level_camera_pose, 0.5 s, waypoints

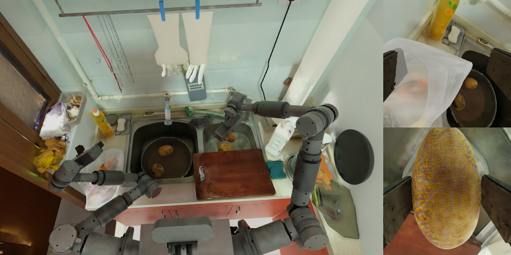R 170 1022 613, 9 97 22, 71 -21 67, 59. L -470 875 456, -5 64 77, 85 -38 37, 78. Camera 1099, -2 84 54, 100 3 0
R543756403509597522571479567059 L382719364495564577585462537078

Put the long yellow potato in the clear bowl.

R565771410513597520583478551019 L382719364496564577585462536078
